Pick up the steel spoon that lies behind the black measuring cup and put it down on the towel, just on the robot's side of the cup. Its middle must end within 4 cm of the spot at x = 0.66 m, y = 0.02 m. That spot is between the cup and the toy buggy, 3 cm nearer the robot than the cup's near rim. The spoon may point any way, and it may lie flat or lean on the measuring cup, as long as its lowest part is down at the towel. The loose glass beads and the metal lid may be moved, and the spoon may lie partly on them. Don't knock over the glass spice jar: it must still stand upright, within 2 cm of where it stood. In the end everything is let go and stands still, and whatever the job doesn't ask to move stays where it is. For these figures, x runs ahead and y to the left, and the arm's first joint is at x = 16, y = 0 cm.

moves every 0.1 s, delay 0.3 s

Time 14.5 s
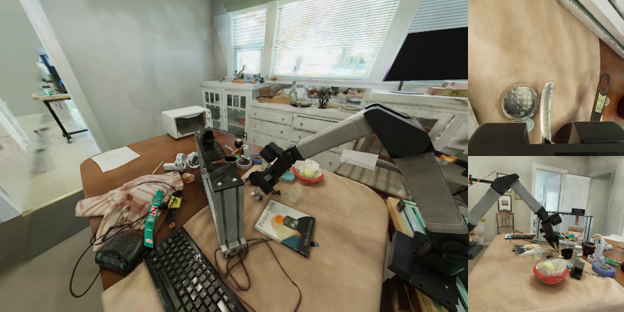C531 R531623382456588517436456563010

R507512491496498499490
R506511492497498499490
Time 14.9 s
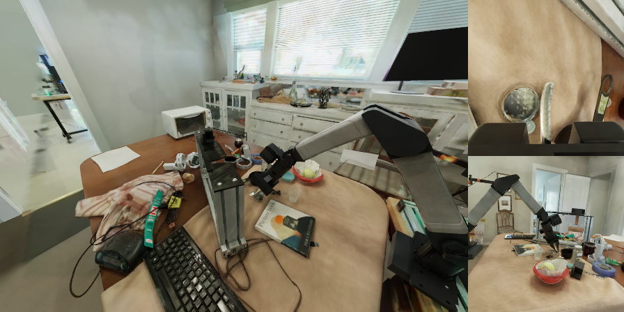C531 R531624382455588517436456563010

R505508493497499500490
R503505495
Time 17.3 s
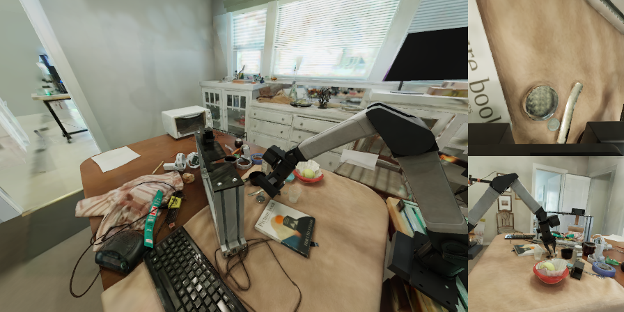C531 R538626375462592508433467566024

R489433513510499510500
R498440507508499508500
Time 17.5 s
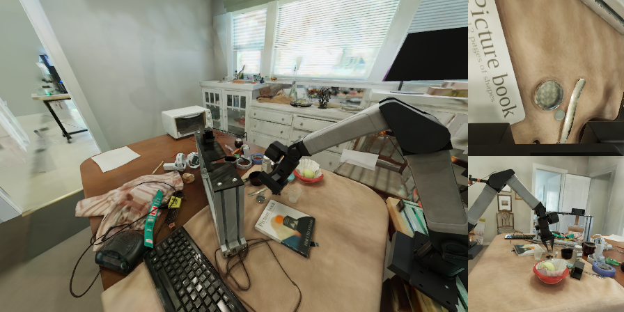C531 R541619373464593506432470567024

R498451507507499507500
R491458513509499509500
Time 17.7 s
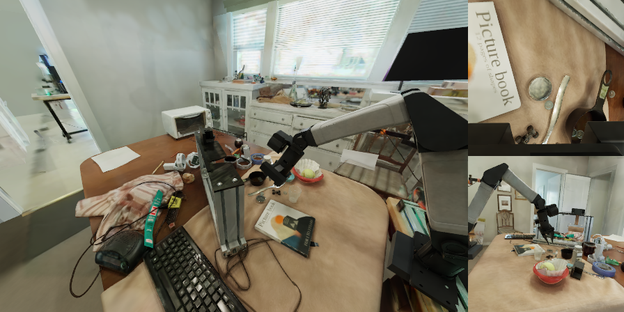C531 R541609373462592508433466566024

R489470514508499507500
R489477512507498506500
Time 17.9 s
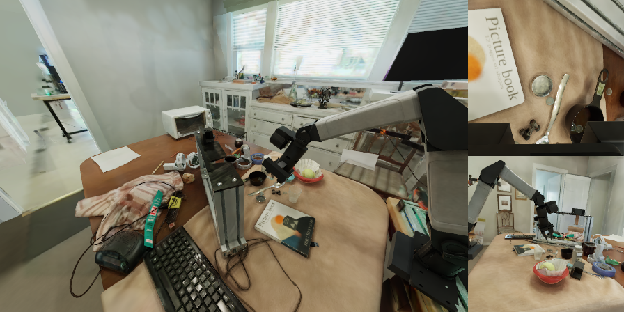C531 R542604372462592508433467567024

R489477512507498506500
R488477513507498506500
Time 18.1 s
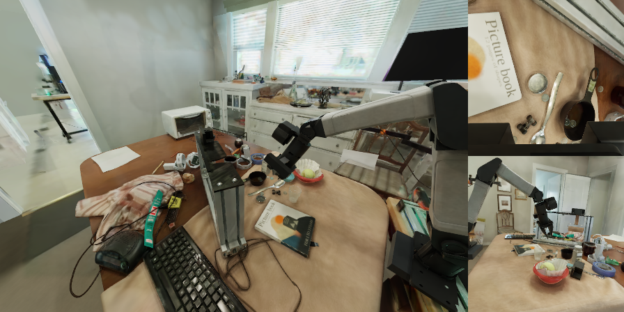C531 R543601372461592509434465566024

R489478512507499506500
R491481510506499505500
R496488505503499503500
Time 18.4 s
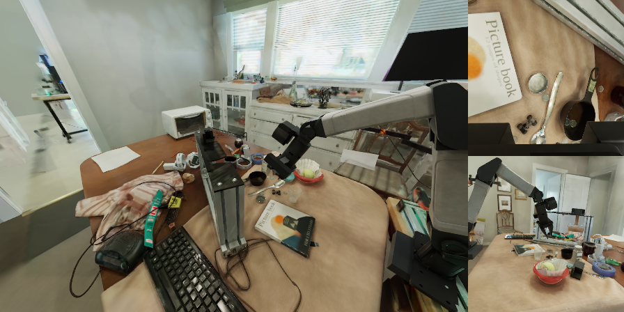C531 R542601372460591509434465566024

R499496503
hold
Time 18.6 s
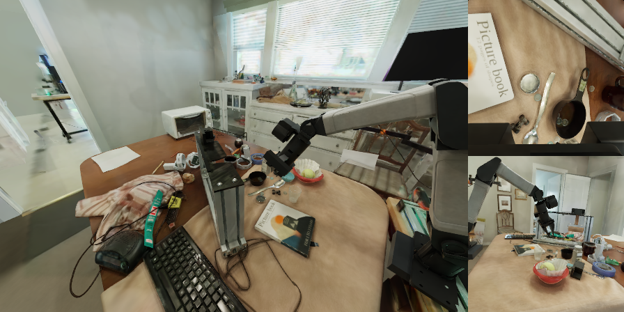C531 R541598374457590512435460565024

hold
R499502499
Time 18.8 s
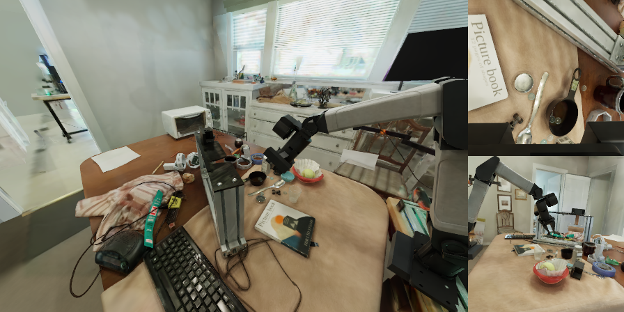C531 R540595375456589514435458564024

R500502499
R500502499
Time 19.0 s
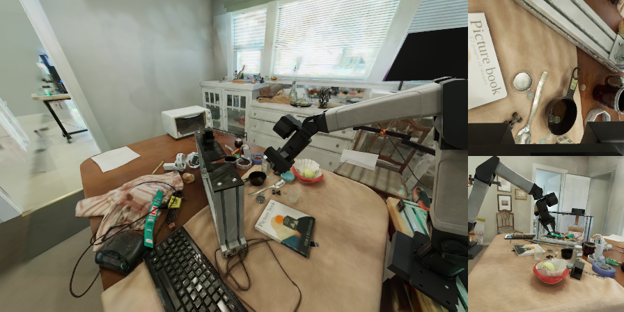C531 R540595375456588514435458563024

R500502499
R500502499
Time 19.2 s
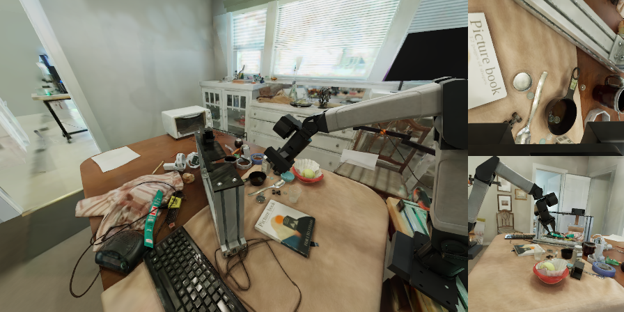C531 R540595375455588514435458563024

R500502499
R500502499
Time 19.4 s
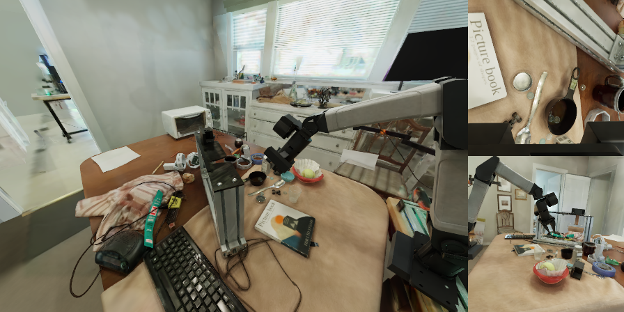C531 R540595375455588514435458563024

R500502499
R500502499
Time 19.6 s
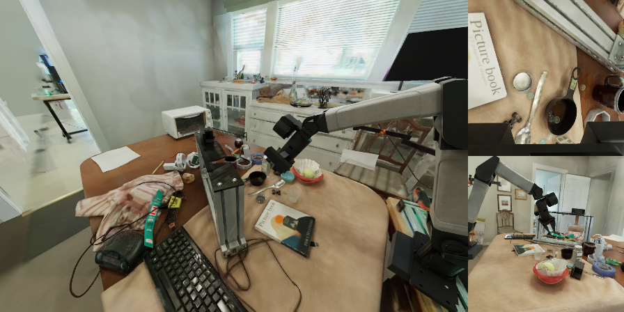C531 R540595375455588514435457563024

hold
hold
